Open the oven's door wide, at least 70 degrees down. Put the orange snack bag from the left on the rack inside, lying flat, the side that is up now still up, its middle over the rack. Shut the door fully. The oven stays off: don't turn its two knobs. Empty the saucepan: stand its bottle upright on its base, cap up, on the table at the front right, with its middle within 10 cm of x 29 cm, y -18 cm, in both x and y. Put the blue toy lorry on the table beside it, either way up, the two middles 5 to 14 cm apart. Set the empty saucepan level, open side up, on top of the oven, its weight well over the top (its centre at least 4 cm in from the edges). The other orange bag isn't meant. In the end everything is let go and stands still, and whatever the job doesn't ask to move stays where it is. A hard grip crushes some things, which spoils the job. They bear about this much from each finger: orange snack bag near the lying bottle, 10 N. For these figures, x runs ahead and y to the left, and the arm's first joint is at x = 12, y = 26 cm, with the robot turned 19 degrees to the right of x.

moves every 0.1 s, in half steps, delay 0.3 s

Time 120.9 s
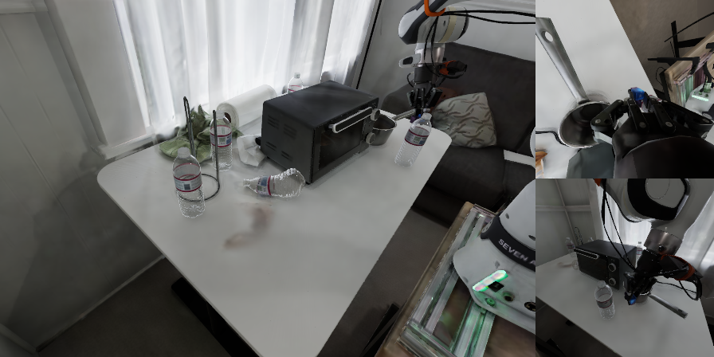C540 R647602462507591458520458412026e623486385

R517592483502496496490
R510578495502496496490
R508574501
R506566504
R506560506
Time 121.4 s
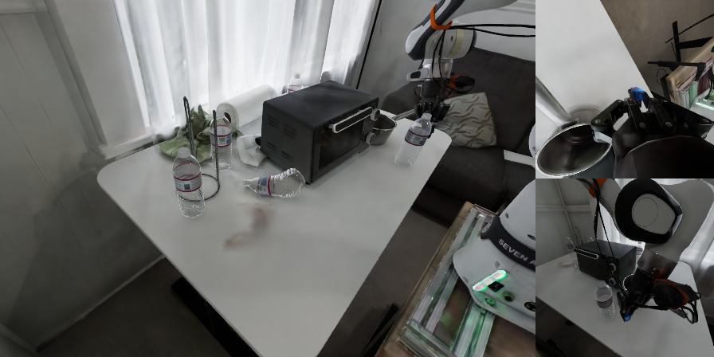C540 R652613456508591459519458411026e625486385

R504552506
R504546506
R501540508
R501536508
R501530508
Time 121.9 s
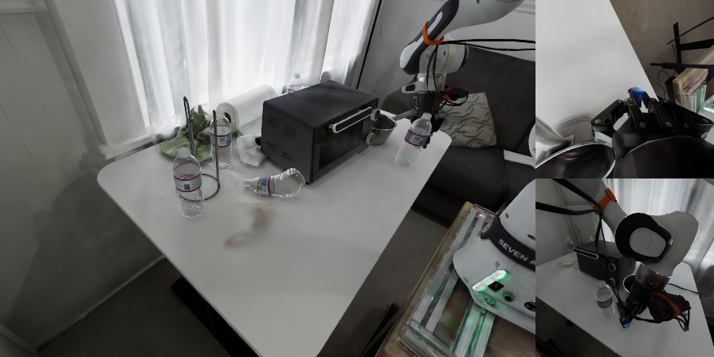C540 R653622456509590458520457412026e624491389

R501530510
R501530510
R501532510
R499528510
R499524510
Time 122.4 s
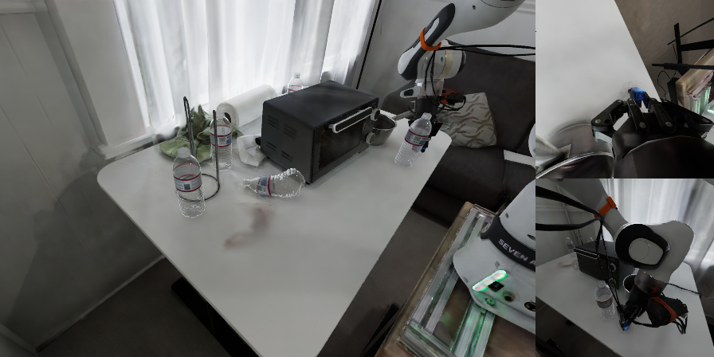C540 R653626455510590458520457412026e624492390

R499520512
R499516512
R501512510
R503508508
R504504504
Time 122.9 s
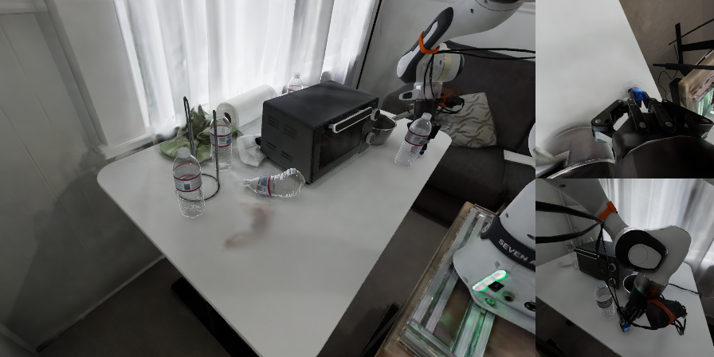C540 R652628456509591459521458412026e625493391

hold
hold
hold
hold
hold
